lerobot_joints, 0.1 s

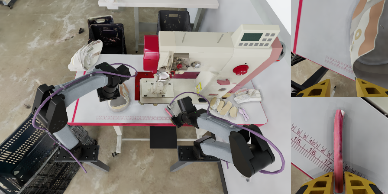R joints 25 65 19 -19 -5 -12, 193 -206 14, 34 25 -91, 61 -79 1, 10. L joints -39 98 80 -77 -18 -58, 252 169 141, 13 30 -95, 33 -91 -24, 30. Camera -157 -19 862, 50 -2 -86, 0 -100 2
{"right_j1.pos": 24.8, "right_j2.pos": 65.1, "right_j3.pos": 18.7, "right_j4.pos": -19.4, "right_j5.pos": -4.5, "right_j6.pos": -11.7, "right_grip.pos": 11, "left_j1.pos": -39.2, "left_j2.pos": 97.9, "left_j3.pos": 79.6, "left_j4.pos": -77.3, "left_j5.pos": -18.0, "left_j6.pos": -58.5, "left_grip.pos": 32}

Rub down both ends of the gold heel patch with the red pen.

{"right_j1.pos": 24.2, "right_j2.pos": 65.2, "right_j3.pos": 18.3, "right_j4.pos": -18.8, "right_j5.pos": -5.6, "right_j6.pos": -12.2, "right_grip.pos": 0, "left_j1.pos": -39.5, "left_j2.pos": 97.6, "left_j3.pos": 79.7, "left_j4.pos": -76.8, "left_j5.pos": -18.6, "left_j6.pos": -58.4, "left_grip.pos": 33}
